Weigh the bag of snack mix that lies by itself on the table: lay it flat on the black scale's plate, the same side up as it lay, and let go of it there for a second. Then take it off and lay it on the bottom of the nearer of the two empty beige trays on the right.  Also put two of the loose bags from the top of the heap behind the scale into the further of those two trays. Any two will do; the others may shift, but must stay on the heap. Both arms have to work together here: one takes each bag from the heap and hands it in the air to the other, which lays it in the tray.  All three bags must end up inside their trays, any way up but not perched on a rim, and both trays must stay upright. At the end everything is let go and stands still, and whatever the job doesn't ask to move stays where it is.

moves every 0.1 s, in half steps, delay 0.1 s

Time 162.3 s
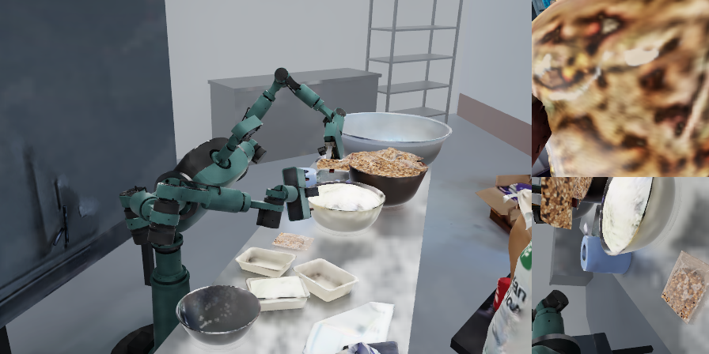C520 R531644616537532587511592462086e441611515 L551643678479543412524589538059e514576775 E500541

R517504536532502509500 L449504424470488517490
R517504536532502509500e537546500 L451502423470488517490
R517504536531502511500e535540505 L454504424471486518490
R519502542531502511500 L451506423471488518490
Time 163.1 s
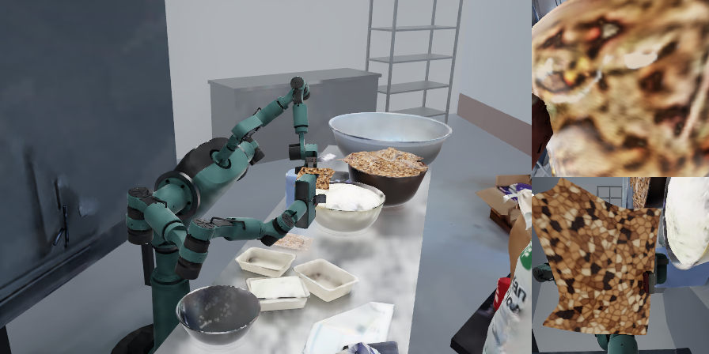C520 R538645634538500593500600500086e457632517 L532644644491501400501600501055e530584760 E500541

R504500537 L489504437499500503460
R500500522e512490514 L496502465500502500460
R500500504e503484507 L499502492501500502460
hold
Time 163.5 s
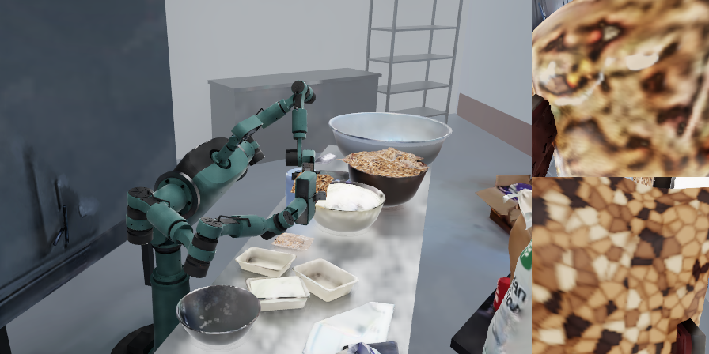C520 R538645638538500592499600500086e460632519 L531644636491500400500600500054e531585750 E500541

hold
R498500501500500500460 L500498500499500498460
R498500501500500500460 L500500500500500500460
R500500500500500500460 L498500501500500500460
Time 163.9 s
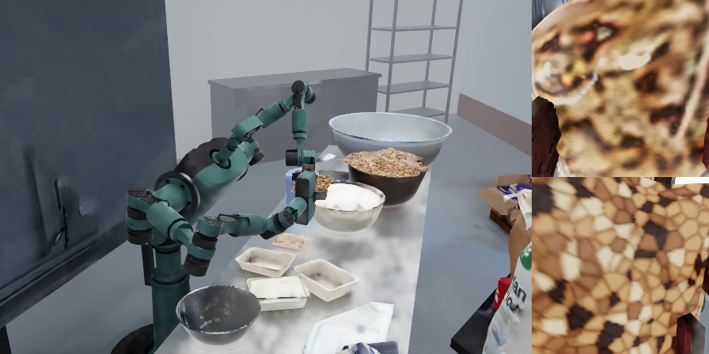C520 R538645638538500592500600501064e460632519 L531645636491500400499600500050e531585750 E500541

R500500500500500500460
R500500500500500500460
R500500500500500500460
hold
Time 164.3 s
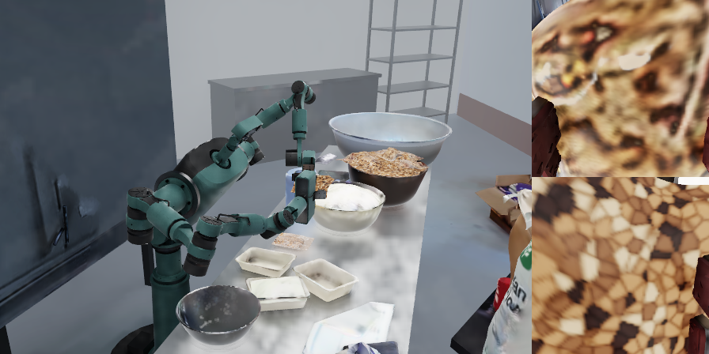C520 R538644639538499593500600501057e460632519 L531645636491500400499600500050e531585750 E500541

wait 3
L500500500500500500537
L500500500500500500537
L500500500500500500529
L500500500500500500510
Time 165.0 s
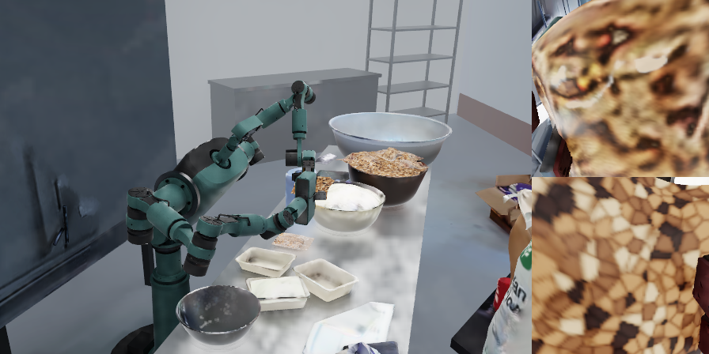C520 R538645638538500592499600500057e460631519 L531645636491500400500600500086e531585750 E500541

hold
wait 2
R499504470494502502490 L504500531
R498508442491504504490 L506500562
R506516446480508508490 L522498580513498505500
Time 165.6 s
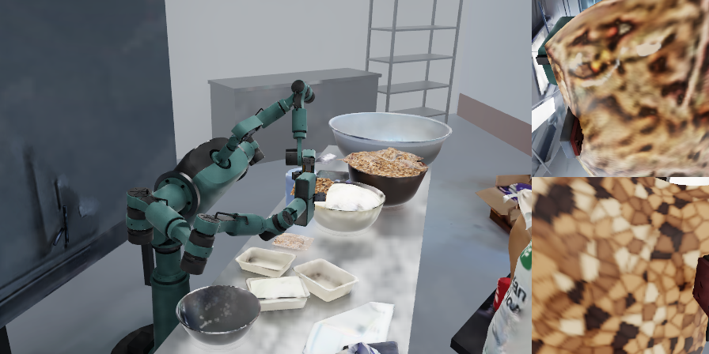C520 R538647633539504592497600497057e457625519 L531645643491500400500600500086e529583756 E500541

R509524458471512514490e466396523 L534496588524496512500
R509524464469514515490e467394535 L539490590528494510500
R508522466469514515490 L543488588531494511500
R508522466470512512490 L543490588531494511500
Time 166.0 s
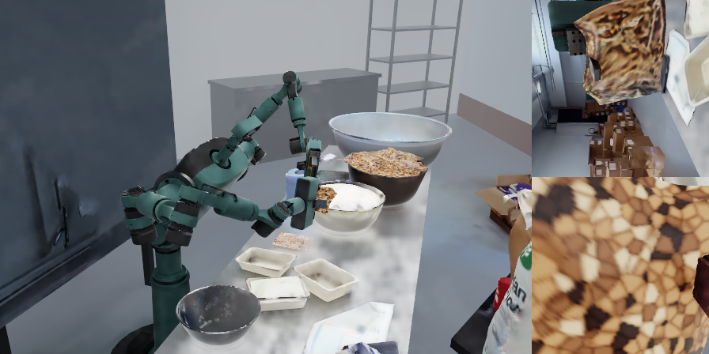C520 R539652624546528584484596477057e449607524 L539644661492521402487597521086e518578774 E500541

R510524466470512512490 L543492588531494511500
R510522466469512515490 L543492588532494510500
R508522466469512515490 L541492589532496510500
R508522466469512513490 L539492588532496510500
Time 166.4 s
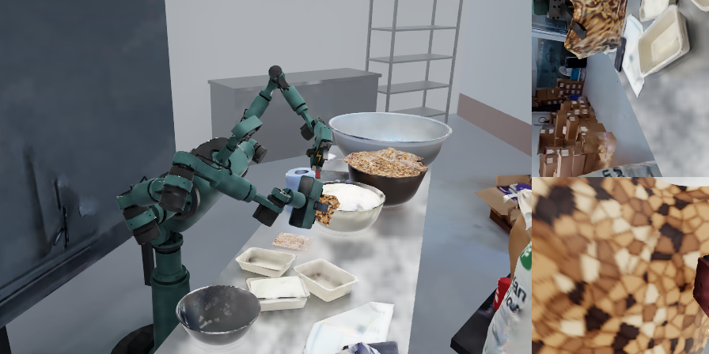C520 R541657617549548573471587461057e446593534 L547643678493540408477589540086e505574783 E500541

R507524469469512513490 L541494589532496510500
R508524466469512515490 L540494587533496512500
R508522466469510515490 L541496589533494512500
R510524466469510513490 L540496587533494512500
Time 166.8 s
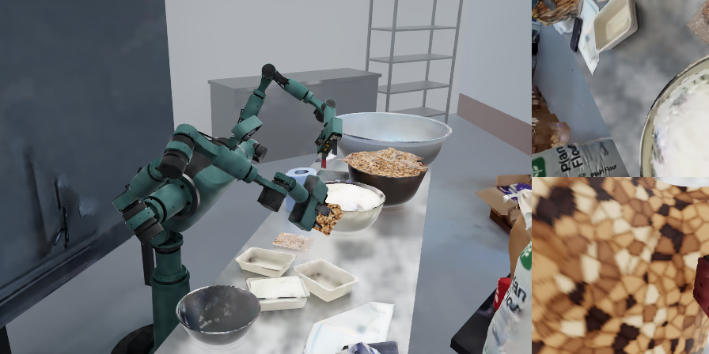C520 R543663609547571553456571444057e445581555 L557642699491562422466571561086e499571778 E500541

R508526466468512516490 L540496585534494514500
R506526467468512516490 L539496588533492512500
R508524466469512515490 L539500590533490512500
R507524465469512515490 L538500586532488510500
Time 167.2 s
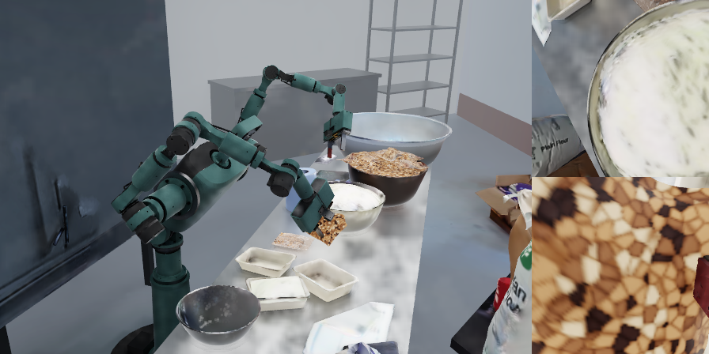C520 R545669601541586530443550435057e447578574 L566641718489579439455550574086e502571771 E500541

R506524467469510515490 L538500586532486509500
R506526467469512515490 L535502585531482507500
R508526466469512515490 L534502583531482507500
R508532466470512517490 L531504580530480505500
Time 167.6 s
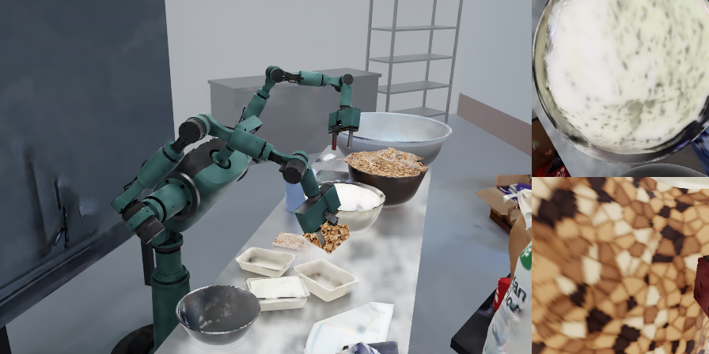C520 R546674593533594506432528432057e453583589 L574641737490590458444529577086e507573766 E500541

R508536466470512517490 L528506579529478503500
R507554465469510515490 L528504577529478501500
R506570467471510514490 L526504574528478499500
R505584481482508510490 L525504570527478497500
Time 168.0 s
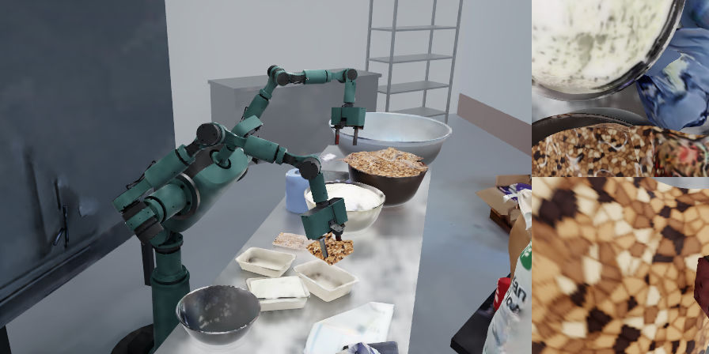C520 R547686585521596482424504435057e461592599 L580642753494597478431512571086e511574763 E500541

R501598493492502506490 L525506570527476497500
R501556497 L525506570527476497500
R497514499 L522506569526476496500
L512502538516486498500
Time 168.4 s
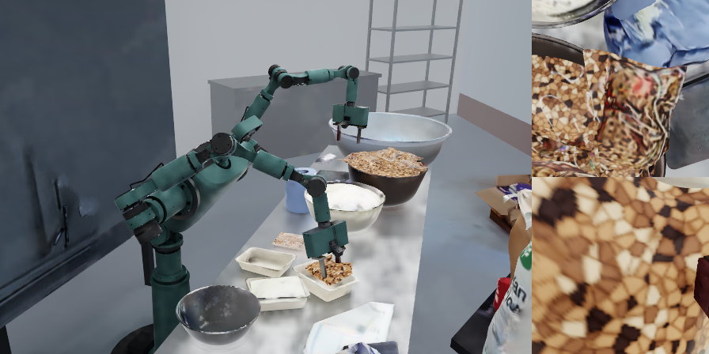C520 R547698585518596479423500436057e467600602 L585644769499600497419501558086e513575759 E500541

L503500507
hold
hold
hold
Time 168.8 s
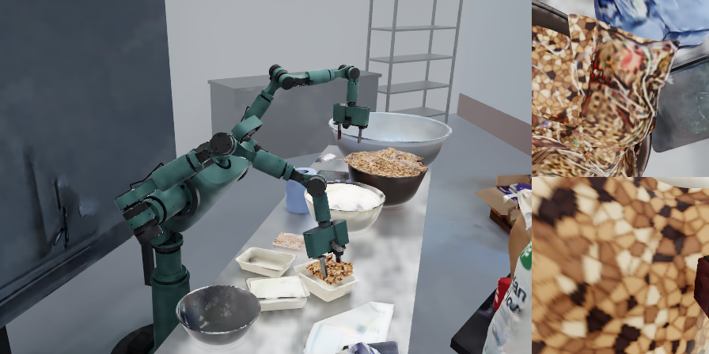C520 R548698585518596478423500436057e467600602 L586644770499600500418499557086e514576758 E500541

R501516502 L505536513499500498488
R500532504 L510572524499500498488
R498538505 L508570520498500501495
R498538505497500499490 L506562515
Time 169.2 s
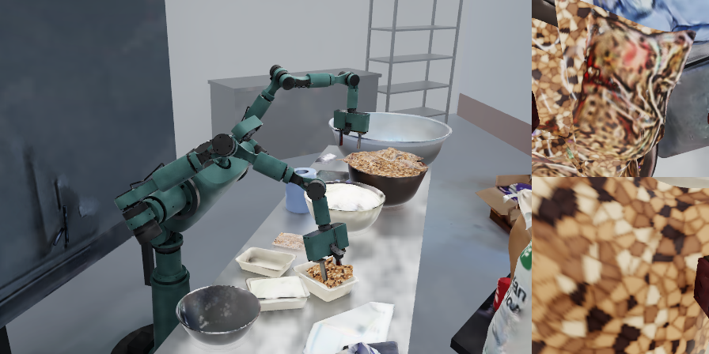C520 R548703585519596478423500436057e468601602 L587655773500600500418500557075e515576758 E500541

R498534505 L504550509
R500530504 L502538504
R500526500 L500532500
R500522500 L500530500
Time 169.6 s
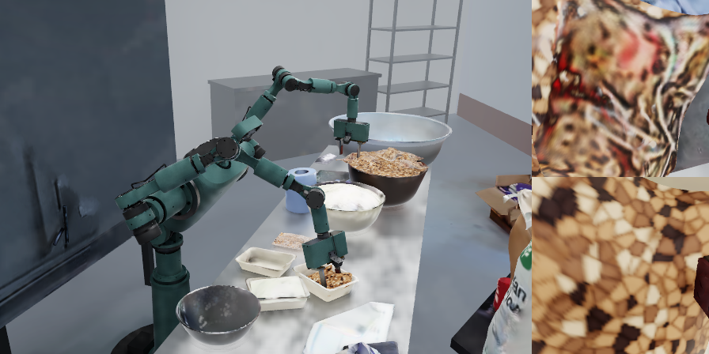C520 R548710586519595477423500436057e470604603 L588664775499600499418500557075e518578759 E500541

R498510501 L500516500
hold
hold
hold
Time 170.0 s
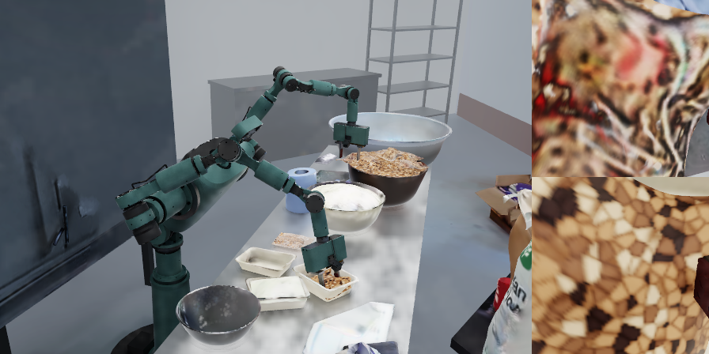C520 R547712586518596477423500436057e470605603 L588666775499600499418500557075e518578759 E500541

hold
R502500499500500500514 L500500500500500500460
R500500500500500500509 L500500500500500500460
R501500502500500500505 L500500500500500500460
L500498500500500500460
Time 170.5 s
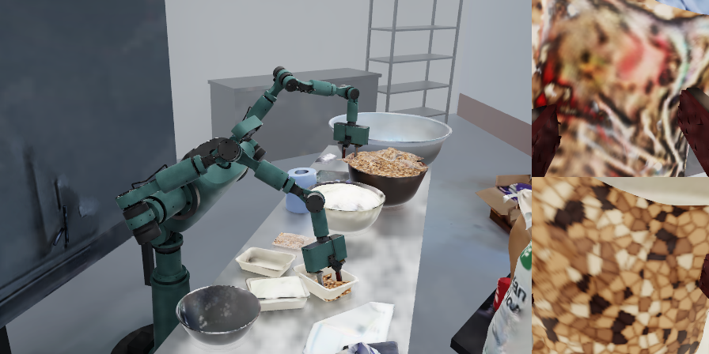C520 R547711586519596477423500436067e470605603 L588666775499600499418500557048e518578759 E500541

L500498500500500500460
L500500500500500500460
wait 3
R500468500 L500474500
R497436499503498501500 L500448500
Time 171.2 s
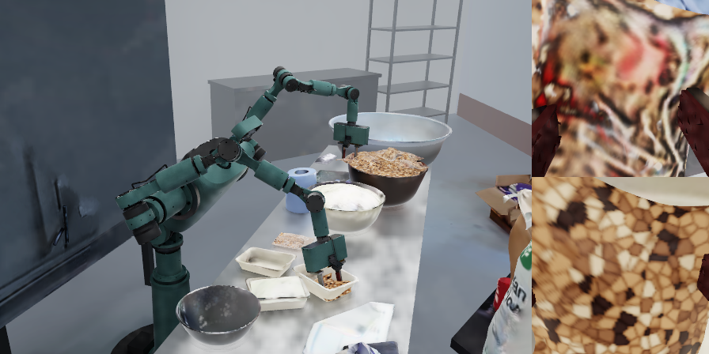C520 R547710586518596477423499436067e469603603 L588665774498600499418499557048e518578759 E500541

R500404500 L498416501
R502382499 L498394501
R504428498 L500436500
R502482499 L500488500
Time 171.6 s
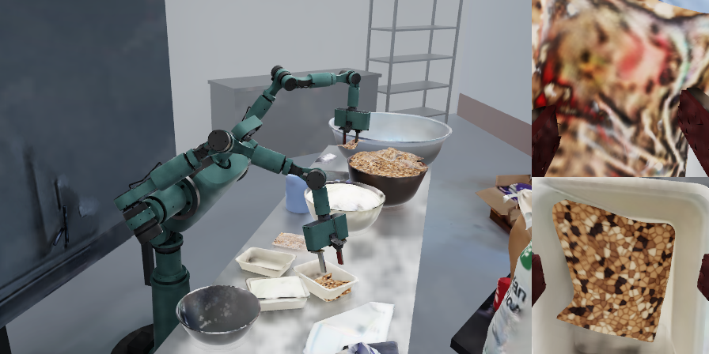C520 R548689585520596478424501435067e465597602 L588647774500600499418500557048e516577759 E500541

hold
hold
hold
R496488512510496494519 L479490470490510502490
R494476526523490488519 L458478440480522504490
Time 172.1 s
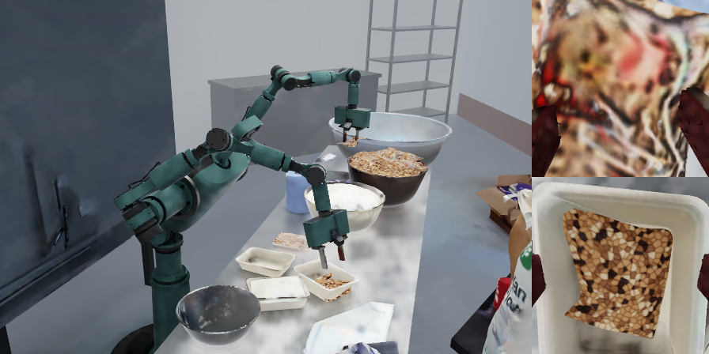C520 R547690587520596482425503434079e463594600 L586647772498600496419500559047e514576760 E500541

R493470531529488486507 L452476427475526502490
R495468530528490484500 L453478424472524501490
R493468531528490484500 L456480419471524499490
R494468528529490486500 L457486416472522496490
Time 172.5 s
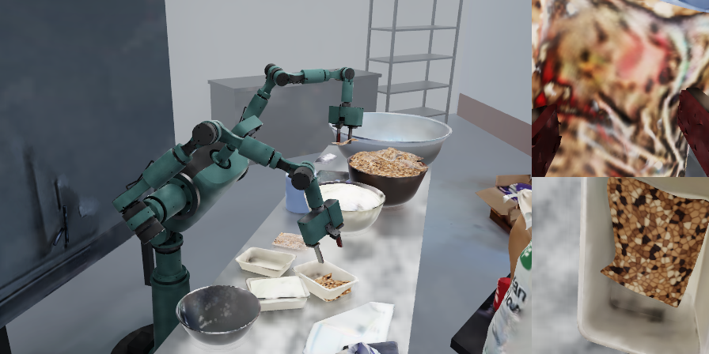C520 R546684593531595502432523431086e457586592 L577643758495598479430511571047e508573762 E500541

R494468528529490486500 L458492414471518493490
R493468531529490486500 L462494412469516489490
R494468528527490487500 L462498412469514487490
R494468528526488485500 L465500410468512485490
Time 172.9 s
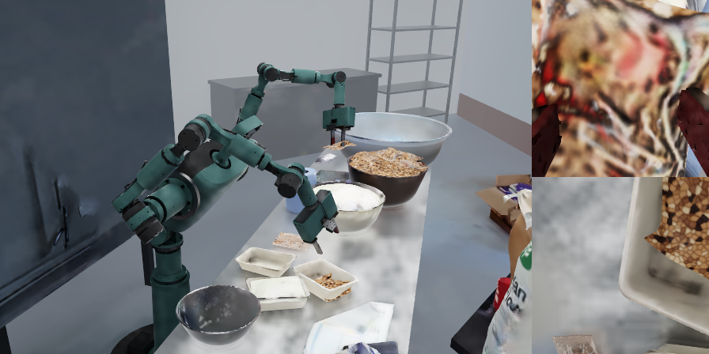C520 R545677600539589524441545432086e451580577 L568642739496591458442532575047e498570765 E500541

R493470529529488486500 L465502410468512485490
R493470531531490485500 L465502410468512485490
R494470528529490486500 L466502412469510487490
R494468528529490486500 L468500412468510485490
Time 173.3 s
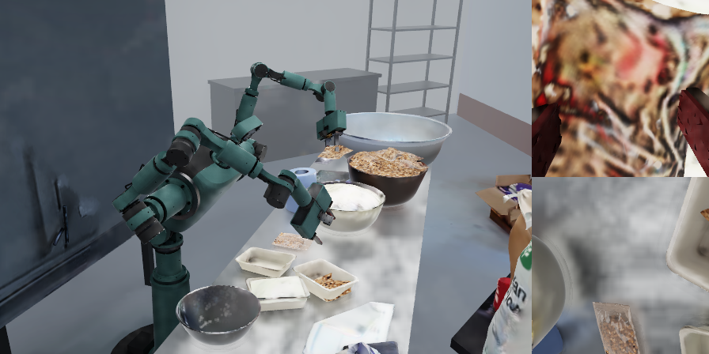C520 R544670607546576546454564439086e447581558 L561643719501579438453555569047e489568770 E500541

R494468528529490486500 L466502412468510485490
R493468529529490486500 L466502412469510487490
R494470526527490487500 L464504413469510487490
R493470529528488489500 L463504411469510487490
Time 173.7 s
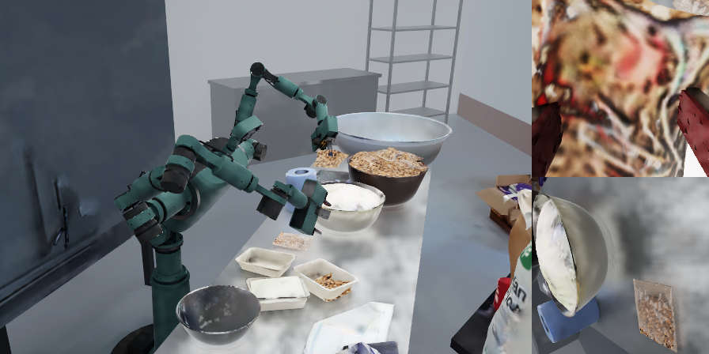C520 R542663614549557566468582453086e446591538 L552643697503558419468578555047e489570778 E500541

R493470529530488488500 L466502412469510487490
R494470528529490486500 L464502413469512487490
R493470529529490486500 L464504413469512489490
R492472527530488488500 L466504412468510490490
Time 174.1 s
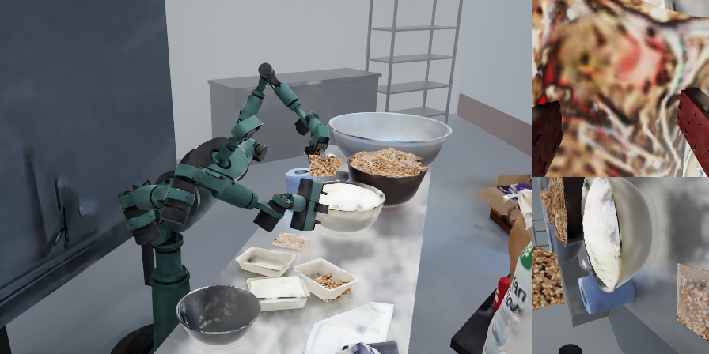C520 R540655621547536581482593469086e449604525 L545643678501537407483591537047e500573783 E500541

R494470526530488488500 L466506412468510490490
R494472528527490487500 L467508414470510491490
R491472532528490489500 L464510413470510491490
R492468533529488486500e527540502 L464510413469510489490
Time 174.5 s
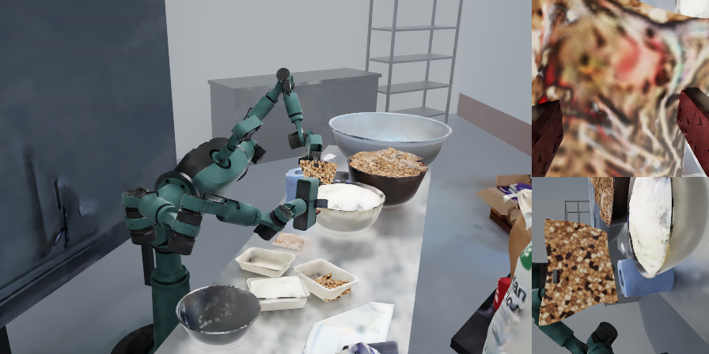C520 R539649628542513590494599488086e453618519 L537643659496513401495599513047e518578773 E500541

R497480540520492492500e531516518 L471510413476508495490
R498486548513494495500 L475510413485506495490
R500494543507496497500 L483508423492504497490
R502500536e520484528 L490504435
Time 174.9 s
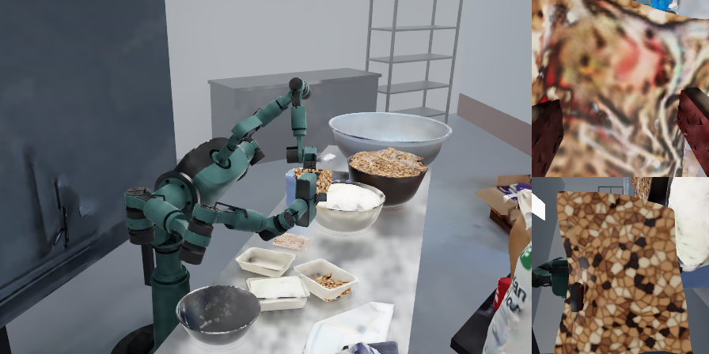C520 R539645635538501592500600499086e458623521 L532645643492501400500600501047e528583754 E500541

R502500521e509474522 L494502466
R500502506 L497502493
R500500500
hold
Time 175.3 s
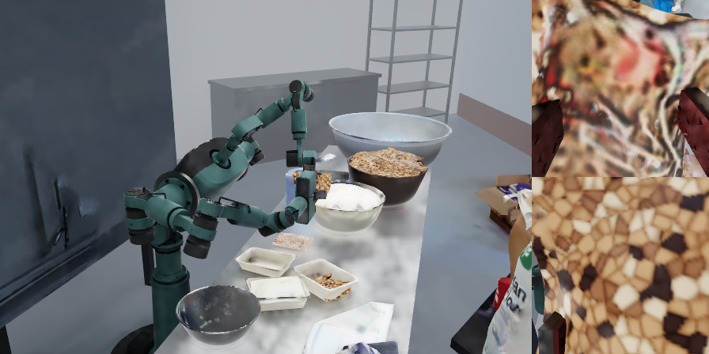C520 R538645639538500593500600500086e461622524 L531645636491500400500600500047e529584747 E500541

R500500500500502500460
R500500500500502500460
R500502500498500501460
R502500499500500500460
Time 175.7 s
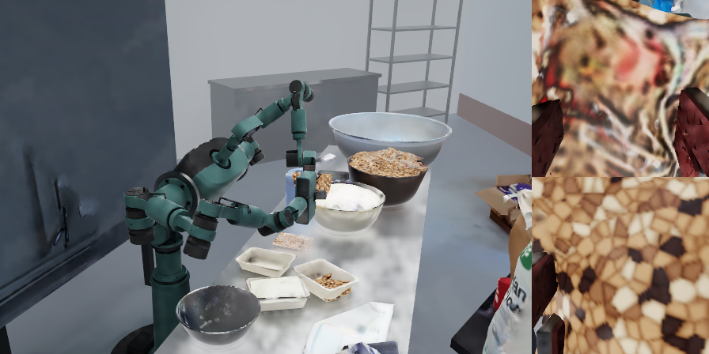C520 R539645639538500592499600500055e461622524 L531645636491501400500600501047e529584747 E500541

R500500500500500500460
R500500500500500500460
R500500500500500500460
hold
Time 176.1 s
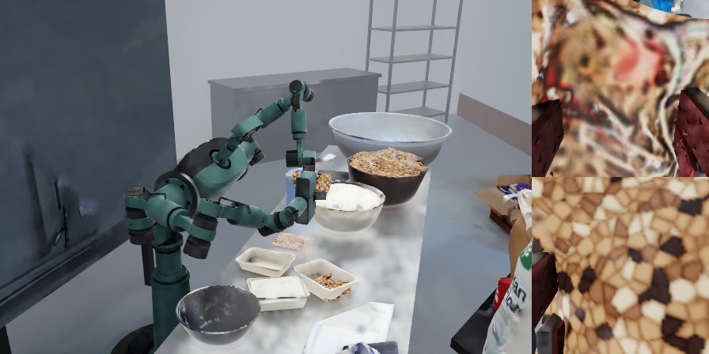C520 R538645639538500592499600500055e461622524 L531645636491501400500600501047e529584747 E500541

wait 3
L500500500500500500540
L500500500500500500540
L500500500500500500531
L500500500500500500513
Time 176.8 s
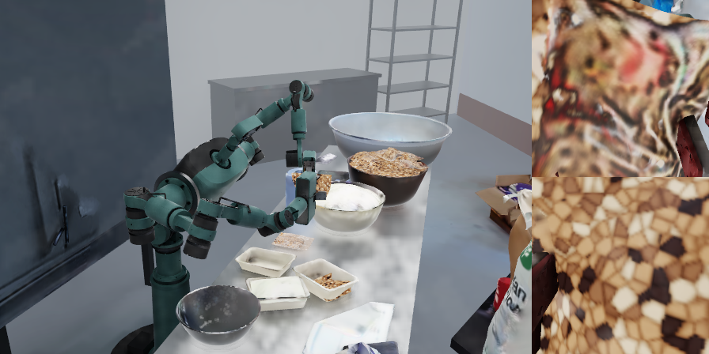C520 R539646639538501592499600500055e460622524 L531645636491501400500600501080e529584747 E500541

hold
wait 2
R499504470494502502490 L502500532
R498510438487506505490 L504500563
R504516442479510511490 L502506558515508500500
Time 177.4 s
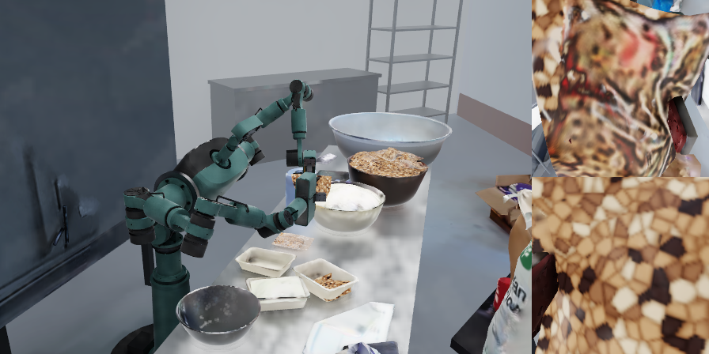C520 R538647633540506591497600495055e457616524 L532645643491501400500600501086e528583751 E500541

R507522458469512515490e462418522 L498512542529518501500
R507524465467514516490e465412536 L498512531530518500500
R507524465467514516490 L495512524530518500500
R509522464467514514490 L494514522532520500500
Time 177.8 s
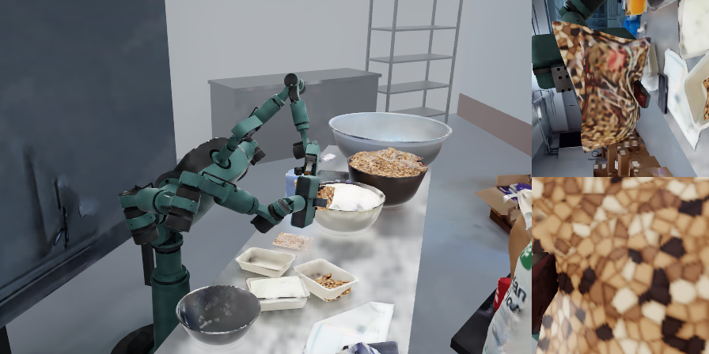C520 R540652625546528584484596477055e450603528 L531648650479519404498598520086e523579759 E500541

R507524465467512514490 L494514522532520500500
R505522465467512516490 L493514520532520500500
R506526463467514516490 L491516521532520500500
R507526465467512514490 L492516523530520500500
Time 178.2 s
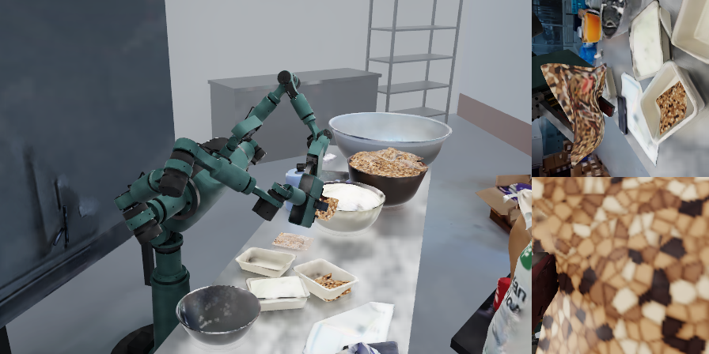C520 R541658616549556567467583455055e445586544 L529651655463544418502589546086e516575755 E500541

R507520469467512514490 L492516523531520502500
R507524465467512516490 L491516521533520501500
R507524465467512516490 L491518521532518500500
R505522465467512516490 L491520521533516495500
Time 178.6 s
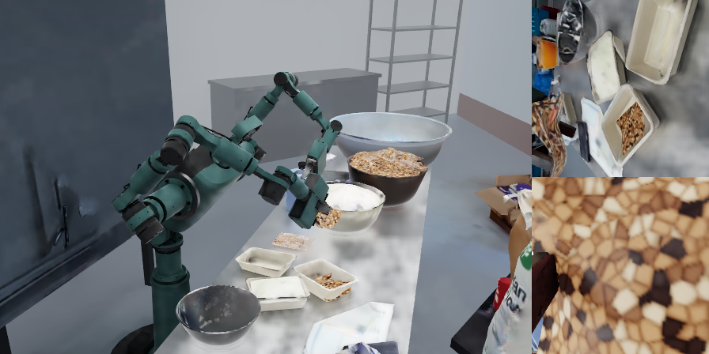C520 R543663609546573550454568442055e444578562 L528654659453559434508577563086e513575747 E500541

R505522465466512516490 L488524522534516494500
R507524465466512516490 L485528521536514492500
R507524465467512516490 L482530520534512488500
R505524465467512516490 L479532517532510483500
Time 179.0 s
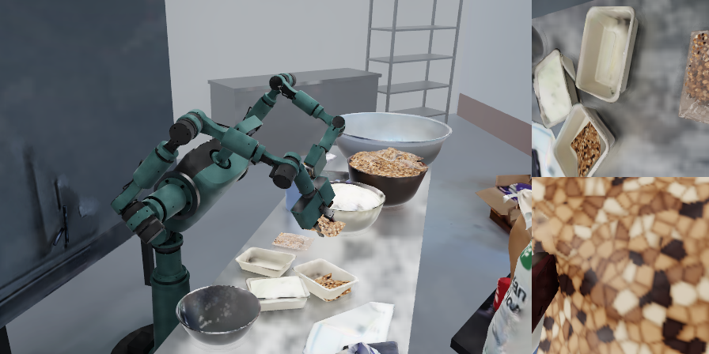C520 R544669600539590522439543433055e447579584 L525660664451577460520555581086e506575735 E500541

R505524465466512516490 L478536515531508481500
R505530465466512516490 L476536514529504477500
R505534465468512516490 L476538514528502473500
R505552465468512516490 L475538513527502471500
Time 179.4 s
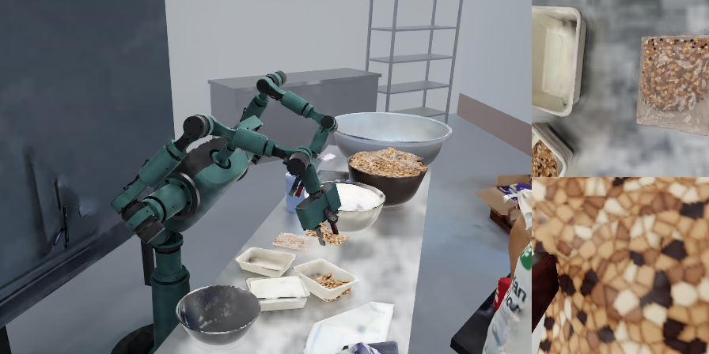C520 R545675592528596496429518432055e454586598 L520668667464591480531532590086e493576725 E500541

R505568465468512516490 L472538511527502471500
R503588477479508511490 L474546511525502470500
R502604490490504506490 L473554509522502469500
R498560496 L472572501513502469500
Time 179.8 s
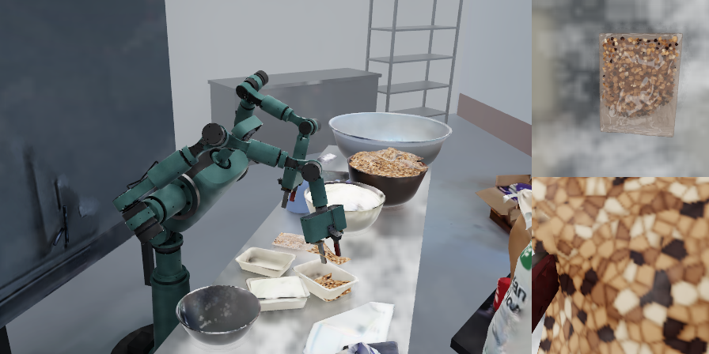C520 R546693587519596478424501435055e462595605 L514678670485599498535507593086e474579716 E500541

R498514501 L474588494504500468500
L485552495501500480500
L496512502
hold
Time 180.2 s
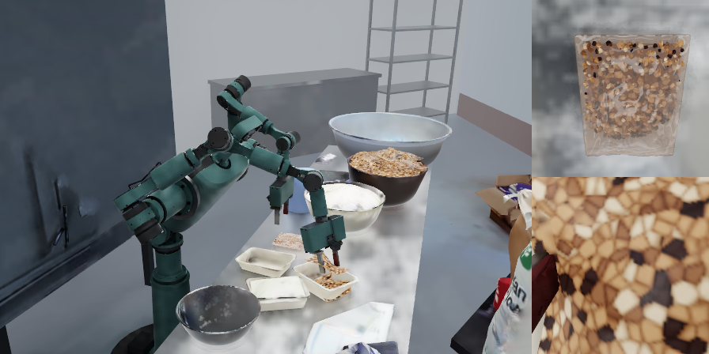C520 R546695587518596478424499435055e464598606 L510690669500600501536500593086e461584711 E500541

hold
hold
R500516500 L517536499
R500532500 L533574501
R500540500 L529580503
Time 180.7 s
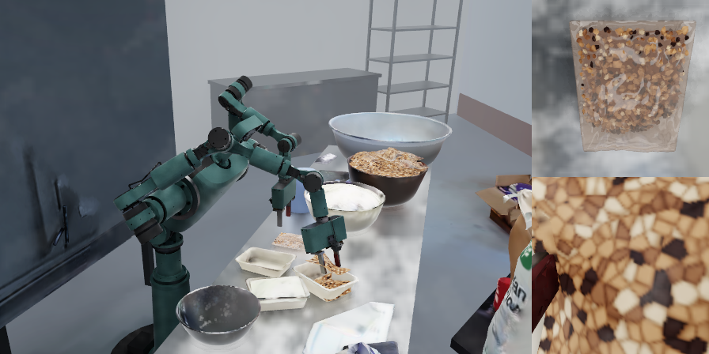C520 R546698587519596477424500435055e465599606 L514697669500600500536500593086e465585709 E500541

R500540500 L520572502
R498536501 L512560502
R498530501 L503546501
R500524500 L500536500
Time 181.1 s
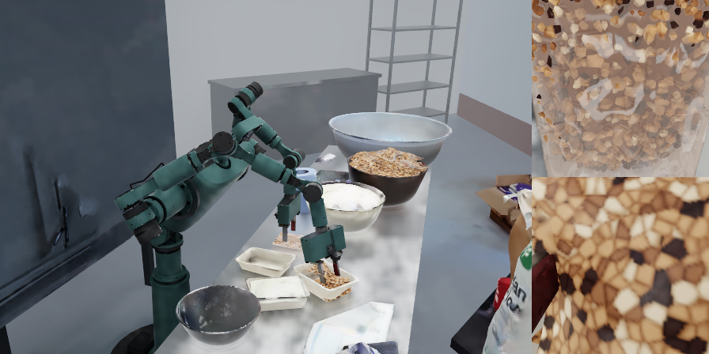C520 R546705587519596477424500435055e467602606 L517710669500600500536500593086e472589703 E500541

R500522500 L500532500
R498514501 L498518501
R498504501 L498506501
hold
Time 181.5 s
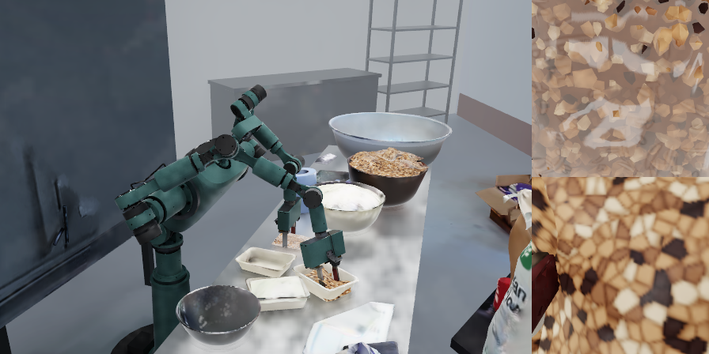C520 R546709587519596477424500435055e468603606 L517714669500600500536500593086e475591701 E500541

hold
hold
R500500500503500501514 L500500500501500502460
R500500500503500501509 L500500500501500502460
R500500500500500500505 L498500501500500500460
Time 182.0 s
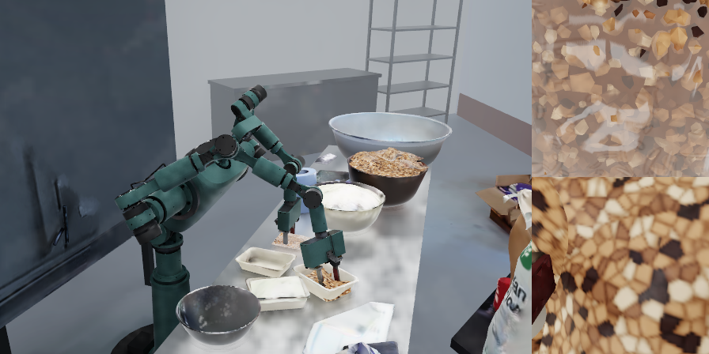C520 R546708587519596478423500436066e468603606 L517714669499600500536500593060e475591701 E500541

L500500500500500500460
L500500500500500500460
L500500500500500500460
hold
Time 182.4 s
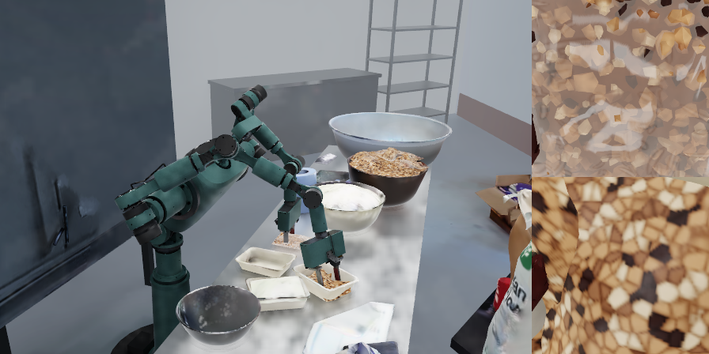C520 R546708587519596478424500436064e468603606 L517714669499600500536500593060e474590701 E500541

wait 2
R500468500 L500474500
R500438500 L500448500
R504404500 L504414498
R502382499 L502392499
